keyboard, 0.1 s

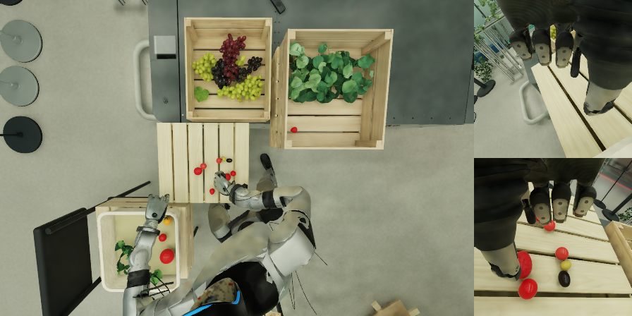R -53 789 -173, 11 99 -3, -98 12 18, 62, tips -14 54 143, -12 138 145, -20 81 88, -31 82 80, -48 89 77. L -303 726 -257, -9 99 -11, 21 13 97, 45, tips 4 64 143, 3 124 144, 11 84 89, 24 88 82, 39 94 78. Camera 987, 0 99 -10, 100 0 0

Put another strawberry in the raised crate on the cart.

R> a1 f1 s1 z3 L> d3 f1 w2 z4
